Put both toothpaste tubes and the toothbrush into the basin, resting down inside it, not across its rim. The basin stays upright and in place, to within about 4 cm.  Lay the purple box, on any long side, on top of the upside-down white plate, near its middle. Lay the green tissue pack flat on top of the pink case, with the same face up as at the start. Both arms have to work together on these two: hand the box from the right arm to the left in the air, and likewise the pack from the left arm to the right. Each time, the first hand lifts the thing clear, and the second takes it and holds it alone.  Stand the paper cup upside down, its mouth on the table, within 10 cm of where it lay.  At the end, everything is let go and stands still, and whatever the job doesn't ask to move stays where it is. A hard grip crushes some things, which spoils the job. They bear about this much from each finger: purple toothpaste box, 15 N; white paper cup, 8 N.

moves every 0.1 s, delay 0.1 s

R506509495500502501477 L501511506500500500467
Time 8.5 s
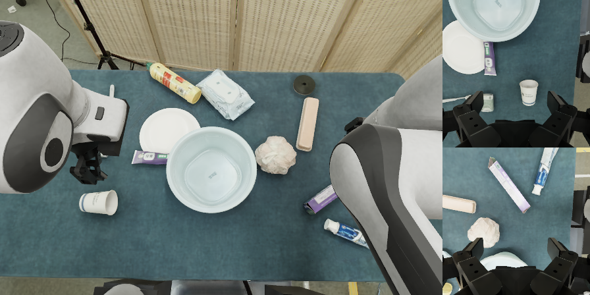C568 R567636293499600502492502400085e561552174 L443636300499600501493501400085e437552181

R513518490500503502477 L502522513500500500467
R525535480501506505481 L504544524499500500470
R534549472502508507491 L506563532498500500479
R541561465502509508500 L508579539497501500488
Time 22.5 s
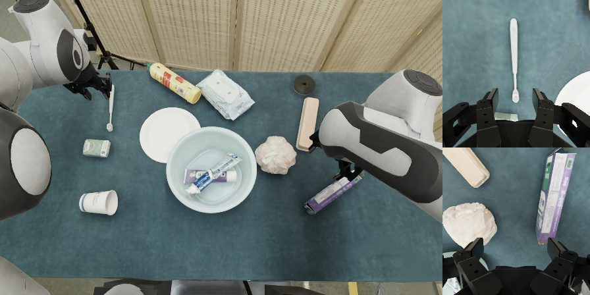C568 R575675309483598491559503419085e570545218 L408683368500600500600500508046e431562267

R573506487496504499500
R561506491495502499500
R537504493495500499500
R518503494495499499500
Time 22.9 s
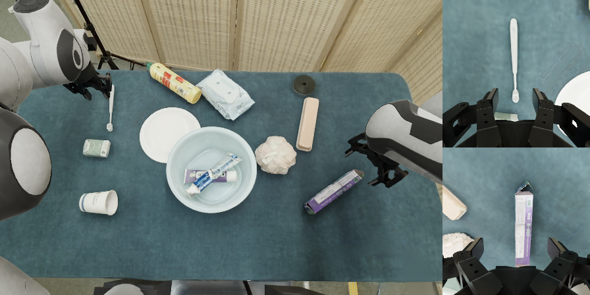C568 R598676306482598493554504416085e572545220 L408683368500600500600500508046e431562267

R505501494495499500500
R500500493495499500500
R499499493496499501500
R499499493496499501500
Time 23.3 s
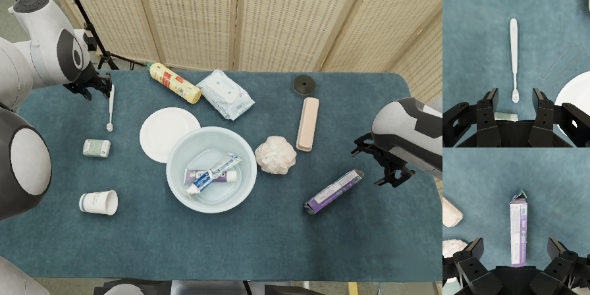C568 R601677306483598492554503416085e572546223 L408683368500600500600500508046e431562267

R499499494497499500500
R501500496
R501500497
hold
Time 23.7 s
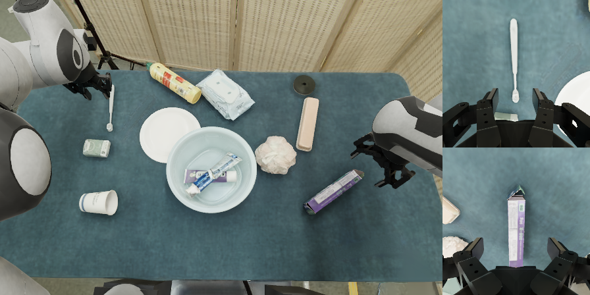C568 R600677305482598489555501417085e572546223 L408683368500600500600500508046e431562267

hold
hold
hold
hold
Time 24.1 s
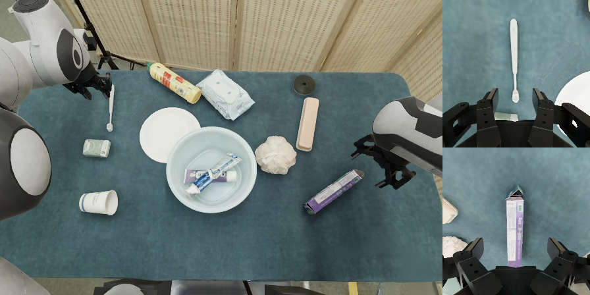C568 R600677305483598488556500417085e572546224 L408683368500600500600500508046e431562268

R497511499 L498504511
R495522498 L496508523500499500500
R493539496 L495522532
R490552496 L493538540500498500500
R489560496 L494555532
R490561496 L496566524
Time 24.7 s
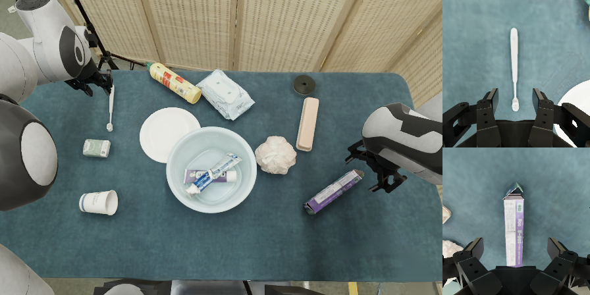C568 R599685303482598487554499416085e571547229 L407686373500600501600500508046e430566271

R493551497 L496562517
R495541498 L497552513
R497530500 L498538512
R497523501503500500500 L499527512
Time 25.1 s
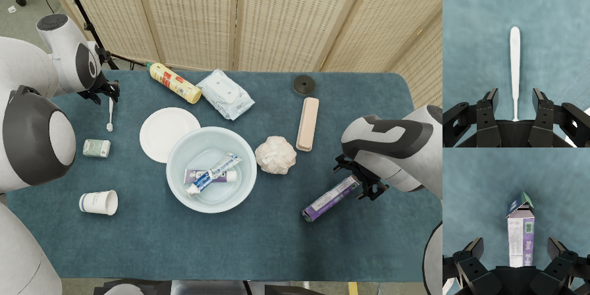C568 R596699301482597486554497416085e568551240 L407703375500600499600500509046e429574279

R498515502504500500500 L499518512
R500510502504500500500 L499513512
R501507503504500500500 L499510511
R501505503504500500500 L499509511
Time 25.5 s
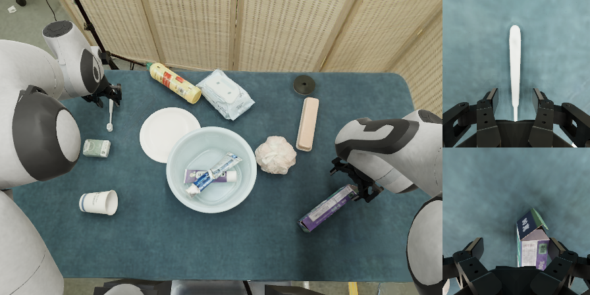C568 R595702301483597485554497416085e567552244 L407707375500600499600500509046e429577281

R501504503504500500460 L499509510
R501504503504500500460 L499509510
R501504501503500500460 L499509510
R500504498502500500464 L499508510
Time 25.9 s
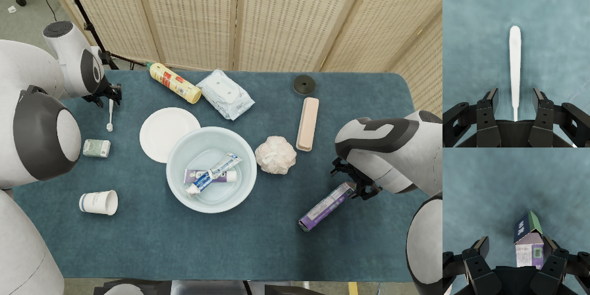C568 R595703302483598488554499416066e568552245 L407707375500600499600500510046e429577282

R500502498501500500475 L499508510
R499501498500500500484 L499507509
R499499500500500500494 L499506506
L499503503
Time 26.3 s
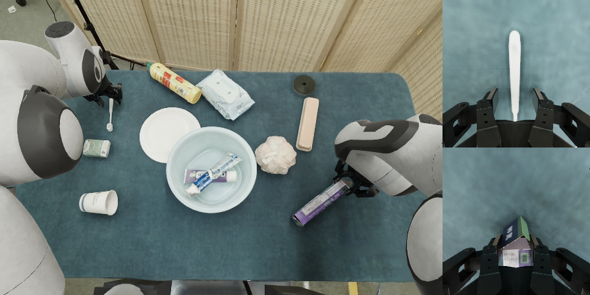C568 R596704302483598489554500416036e568552245 L407709377500600500600500509046e429579283

hold
hold
L500497499
L501498499
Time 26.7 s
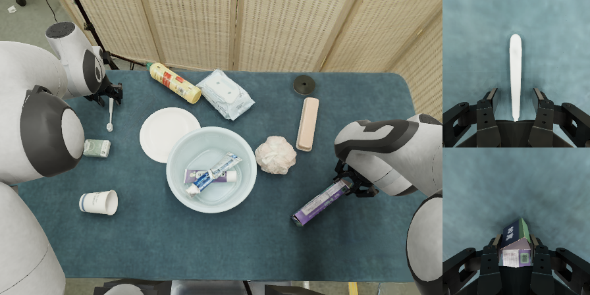C568 R596704302483598489554500416036e568552245 L406710378500600500600500510046e428580284

L501498498
L501498498
L500498498
L500498498
L500498498
L500498498
L500498498
L500498498
L500499498
L500499498
L500499497
L501500497
L501500497
L501500497
L501500497
L501500498
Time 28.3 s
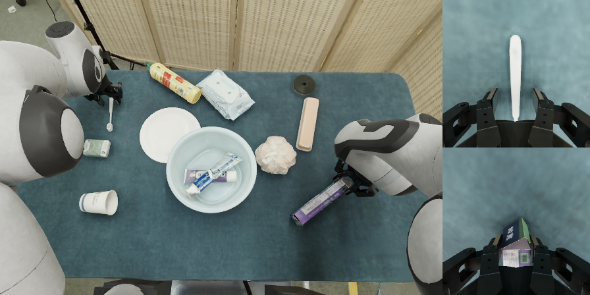C568 R595703302483598489555500416036e568552245 L406709378500600501600500510046e428580283

hold
hold
hold
hold
R500493499 L500500500499500500460
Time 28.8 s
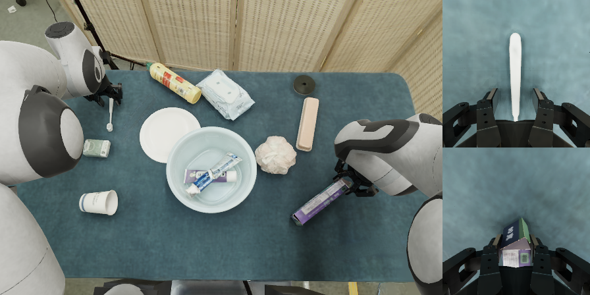C568 R595703302483598489554500416036e568552244 L406709378500600500600500510046e428579283

R500485499 L500500500499500500460
R500470499 L500500501500500500460
R499458498 L500499502500500500466
R497452498 L500500502500500500475
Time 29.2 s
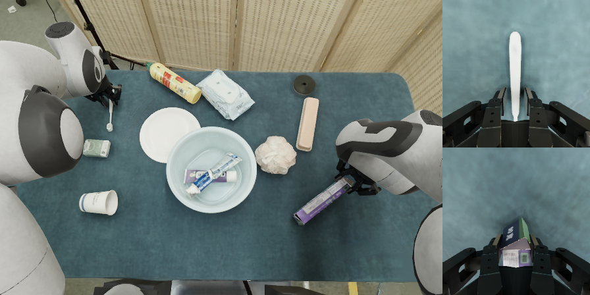C568 R596700303484598488555498416036e568551241 L407709377500600500600500510021e428579283

R496450497 L500500502500500500484
R496464496 L500487501500500500490
R496478495 L500473501500500500490
R496491494 L500451501500500500490
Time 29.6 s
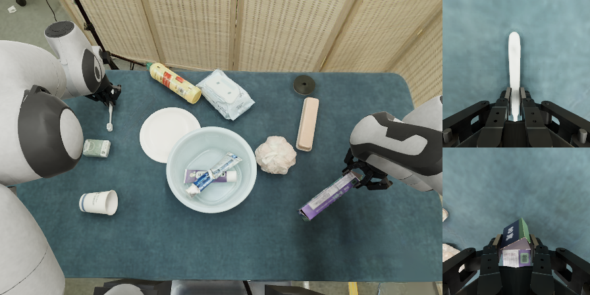C568 R596687303484598489554500416036e571547230 L407708378500600500600500510010e429578282

R498499494 L499434501
R499501495 L499433500
R499501496 L498439498
R500500498 L497463497
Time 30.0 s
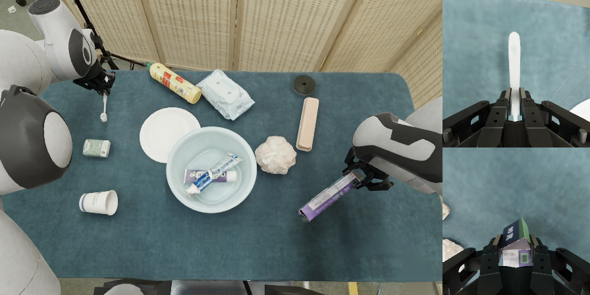C568 R595686302483598489554500416036e571546227 L407691379502600500600498510010e429572277

L497484496
L496499496
L496506496
L496506497
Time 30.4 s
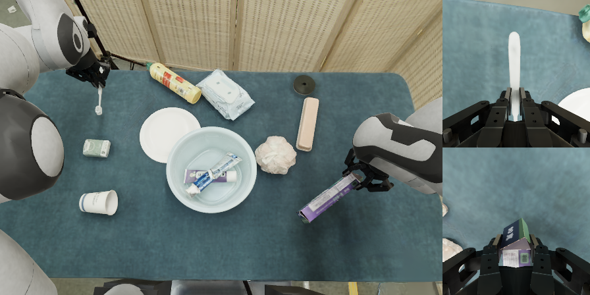C568 R595686302483598489554500416036e571546227 L408683378502600501600498510010e430568273

L496505498
L496504500
L497503501
L497502502
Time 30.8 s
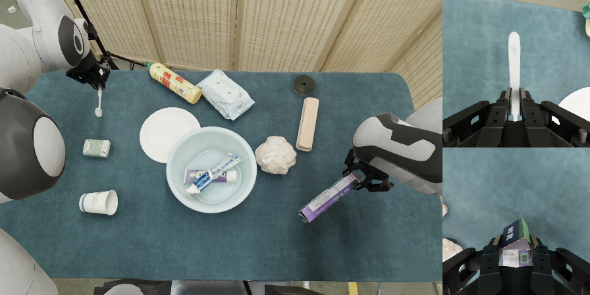C568 R595686302483598489554500416036e571546227 L407684377501600500600499510010e430568274

L498502502
L498502502
L498501503
L499501503
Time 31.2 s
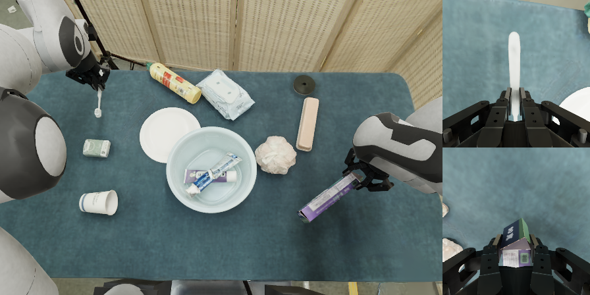C568 R595686302483598489554500416036e571546227 L407684377501600499600499509010e430568274

L499500503
L500500502
hold
hold
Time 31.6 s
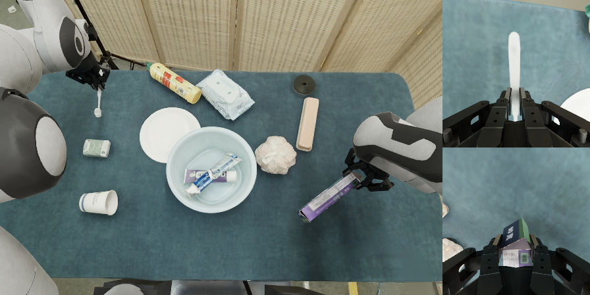C568 R595686302483598489554500416036e571546227 L406684378500600500600500509010e430568274

hold
L501487501500503500490
L501474500500507500490
L513457492500514500490
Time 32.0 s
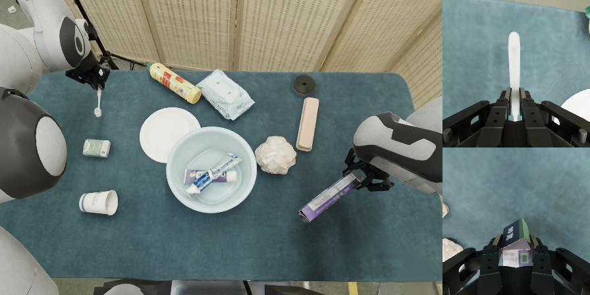C568 R595686302483598489554500416036e571546227 L406684378500600500600500509010e431567273

L526443481499520499490
L548451463498524499490
L565466448498527498490
L576484435498528498490
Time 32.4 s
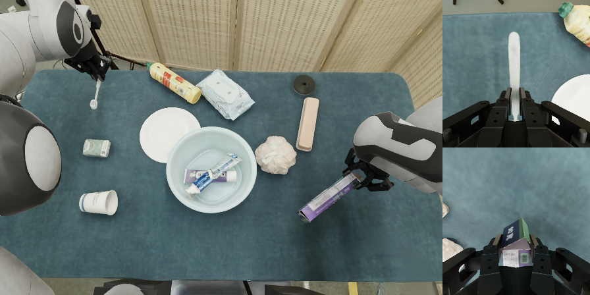C568 R595686302483598489554500416036e571546227 L413672377498600502600502493010e433562268

L579495429498529499490
L577499429499529499490
L574500430500529499490
L572499431500529499490
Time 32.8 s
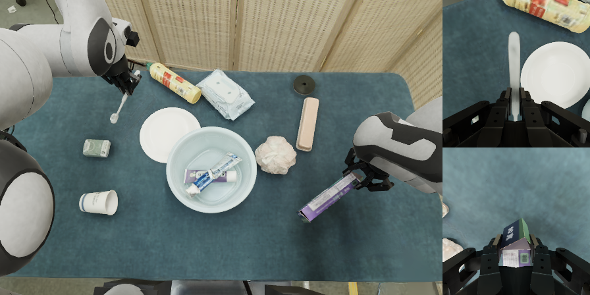C568 R595686302483598489554500416036e571546227 L438671362500600499594500467010e438554256

L570498432501529500490
L570497433501529500490
L569497434501528500490
L566497437501520500490
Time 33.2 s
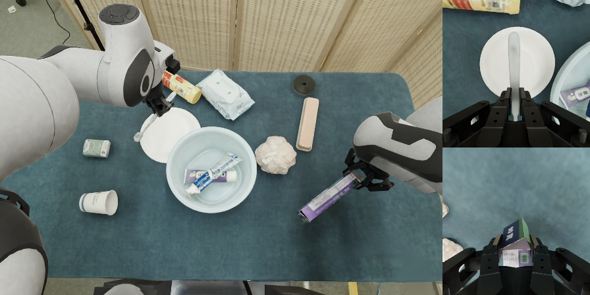C568 R595686302483598489554500416036e571546227 L461672346500600499582500443010e443550245

L562498440501513500490
L556501445501507500490
L553503448
L543514456
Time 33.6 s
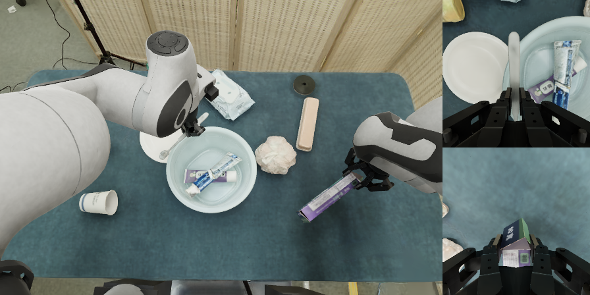C568 R595686302483598489554500416036e571546227 L482672331499600499573500432010e446547238

L534525463
L519534473
L509541482
L501541490
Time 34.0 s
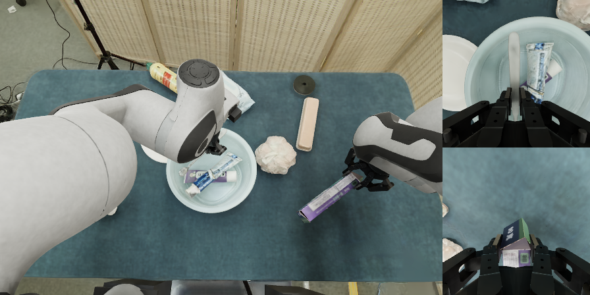C568 R595686302483598489554500416036e571546227 L494678321500600501573501431010e448547237

L499539494
L499534496
L498529497
L497519497
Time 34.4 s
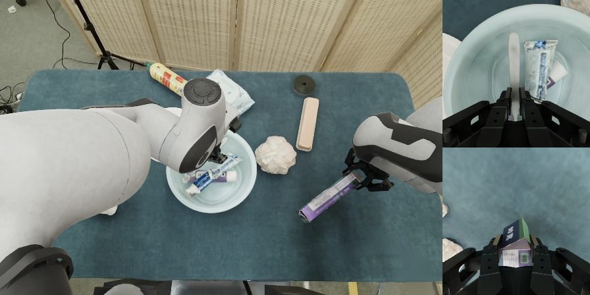C568 R595686302483598489554500416036e571546227 L494689320500600500573500431010e450550244

L497511497
L497504498500500500514
L497501498500500500511
L497500498500500500511
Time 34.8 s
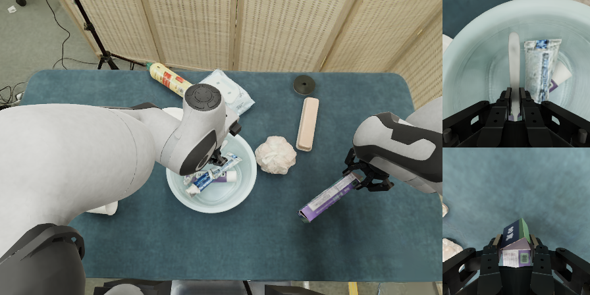C568 R595686302483598489554500416036e571546227 L494693320500600500573500431014e451551247

L496500498
R500493500 L496489498
R500486500 L496478498
R497474500 L496458497
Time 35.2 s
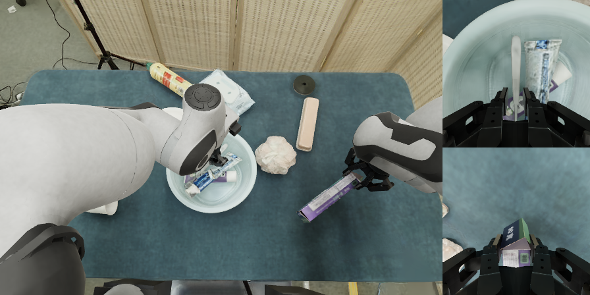C568 R596686302483598488555499416036e571546226 L494692320500600501573500432021e450550245

R494464500 L496440495500502499500
R482453500501506501500 L495433492501512495540
R470446500502511501500 L495433489503522490540
R453451500502515501500 L491440483504529487540
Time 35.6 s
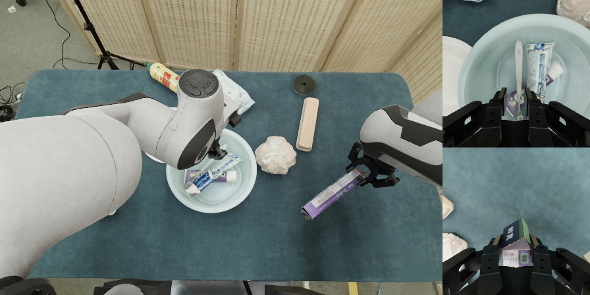C568 R594678303483598487553498415036e572546221 L494679322502600503570500428028e448547236

R441458500502517501500 L485448477504532486540
R432473498501518500500 L479454471504533486540
R428485496501519500500 L479456468505534486535
R426494495501520501500 L481457465505535485527
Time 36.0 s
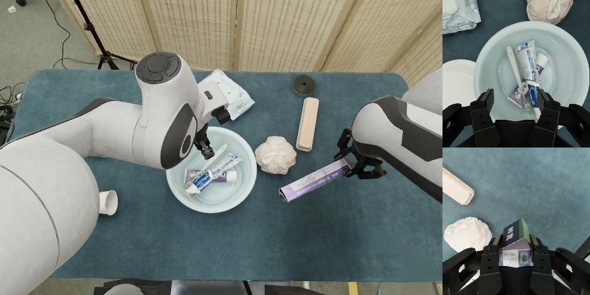C568 R579666305481598491539499408036e572545209 L490664320516599505545497411063e443545221

R427498496501520502500 L482457463505536484518
R429499499503521501500 L485460463505534484510
R430500501503521501500 L488463465505531484500
R430500502504521501500 L495475472503522488500
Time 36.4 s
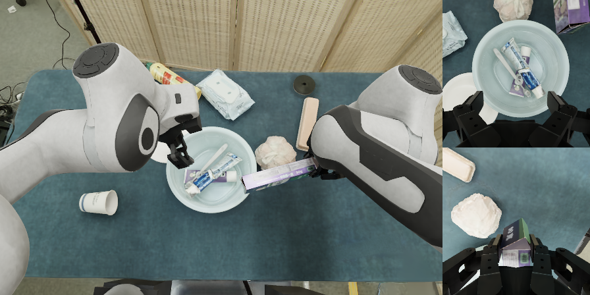C568 R558665305480598492522497403036e570545206 L482652313529596503515498401085e435545207

R430499502504521501500 L502485479502514491500
R433499502503520501500 L507493484501509494500
R435500503503518501500 L510497487499506495500
R445501503503513502500 L509498488499505496500
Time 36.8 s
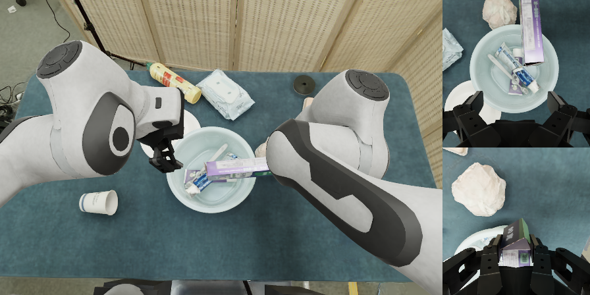C568 R537665306480598497504498400036e567544206 L480648310534594502502501400085e431546201

R453503504503508501500 L508498490499504496500
R471503505502506501500 L506497492499503496500
R485502506502504501500 L503497494500502497500
R493501507502504502500 L501498497
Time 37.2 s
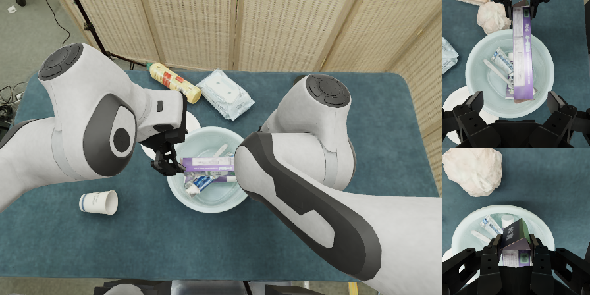C568 R524665305480598498498498400036e565544207 L482648308537593500499500400085e431546200

R497501507502504502500
R497501506502503502500
R498501506503503501500
R499501504502502501500
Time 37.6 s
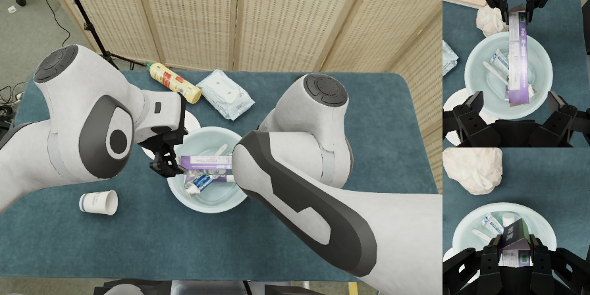C568 R523665306479598499497499400036e565544208 L482647307538592500498500400085e430547199

R499501502
hold
hold
hold
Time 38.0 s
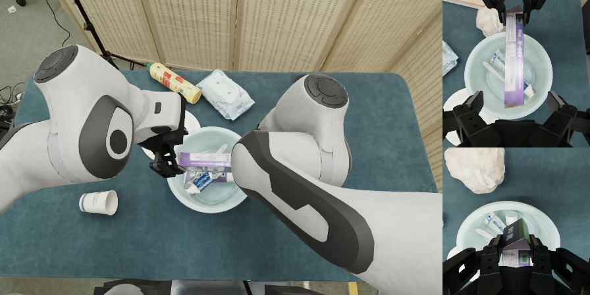C568 R522665307478598501495500400036e564544209 L482647307538592500498500400085e430547199

hold
hold
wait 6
L504512501
L508523501
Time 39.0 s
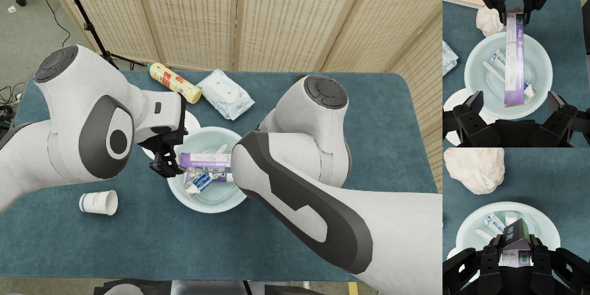C568 R523665307478598501495500400036e564544209 L482647307538592500498500400085e430546200

L512535502
L514544502500500501500
L512540503
L510534503
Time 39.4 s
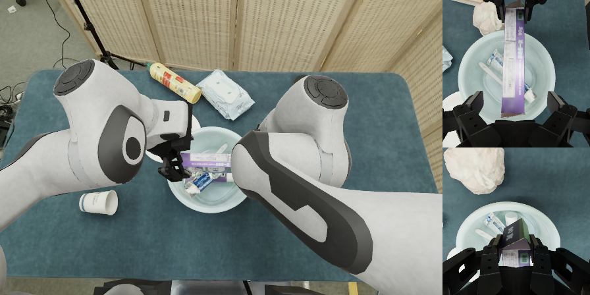C568 R523665307478598501495500400036e564544209 L485656306538592499499499400085e432545205

L508525504
L507518504
L505511504
L504506503
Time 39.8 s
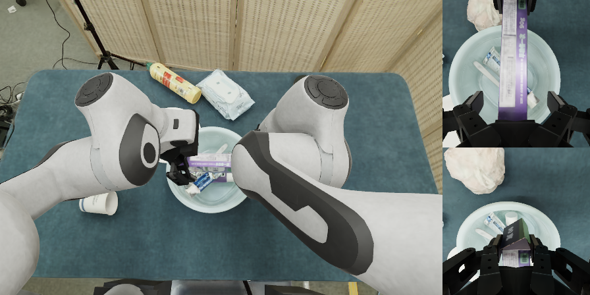C568 R523665307478598501495500400036e564544208 L487663307538593498499498400085e434544211

L503503503502501500460
L502501503502501500460
L502500503502500500460
L502500503502500500463
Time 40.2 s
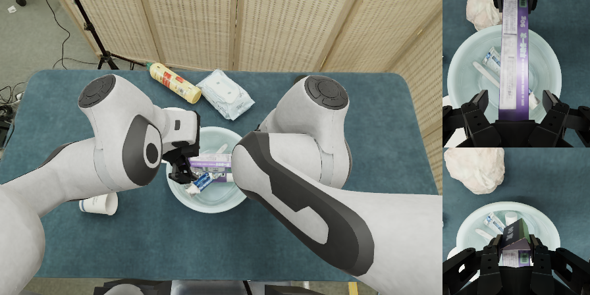C568 R523665307478598501495500400036e564544208 L488664307538593498499498400068e435544212

L502501502502500501472
L501501501501501501481
L500501500500500501490
L498501500
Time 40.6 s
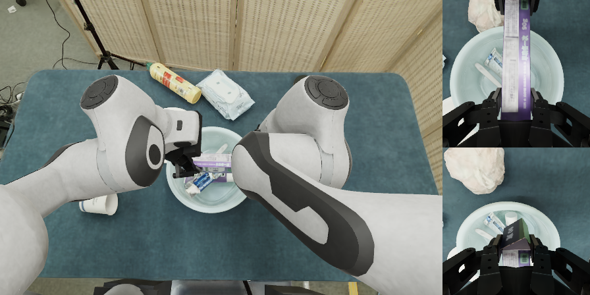C568 R523665307478598501495500400036e564544208 L488664307538593499499500400036e435544212

L498500500
L498500500
L498500500
L498500500
L498500500
L498500500
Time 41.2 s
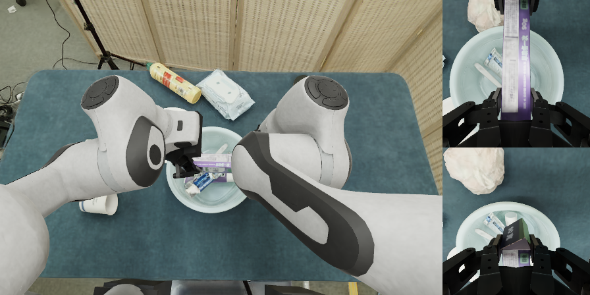C568 R523665307478598501495500400036e564544208 L489665307537593499498500400036e435544212

hold
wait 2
R500499500500500500540
R500500500500500500540
R500500500500500500540
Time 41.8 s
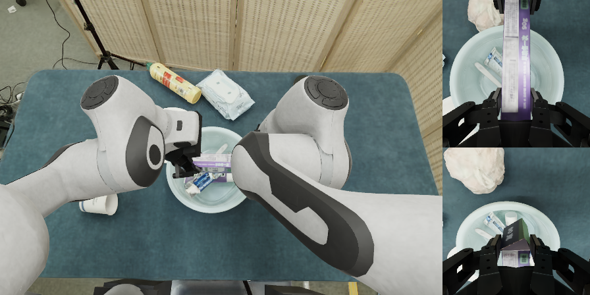C568 R523665307478598501495500400044e564544208 L488665307537593499499500400036e435544212

R501500500500500500537
R502489500500500500527 L502500498
R504478500500500500518 L502500498
R499462499500499509509 L493500507
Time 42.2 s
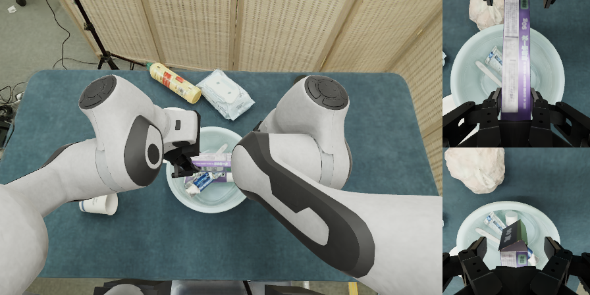C568 R522664307478598502495501400081e565544207 L487665308537593500500500400036e435544213

R494449498499498518500 L484501515
R486450497499497523500 L468501530500494500500
R480456496499496524500 L455501544500487499500
R482472495499497517500 L447501553500481499500
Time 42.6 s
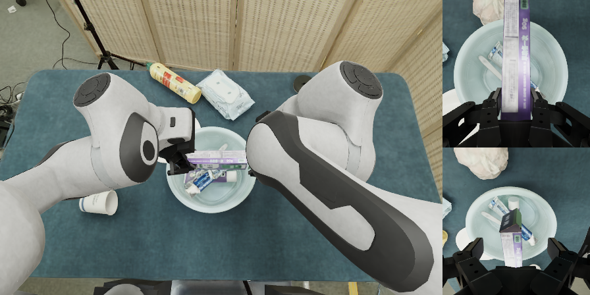C568 R521652308463593503496502400085e569545201 L483665311537593501504499400036e435544214

R486486495498497510500 L444502558501478500500
R491495495497498505500 L445504559501476500500
R494499496497498503500 L447505559500475500500
R496499497497499502500 L451516556500474500500
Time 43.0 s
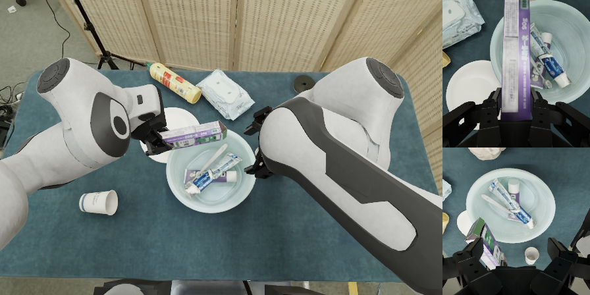C568 R518647307454589503498502400085e572545198 L466665325536593510526500403036e436544221

R497499497497499502500 L454527555500474500500
R498499499 L467545543500479499500
L477560533500484499500
L488561523500491500500
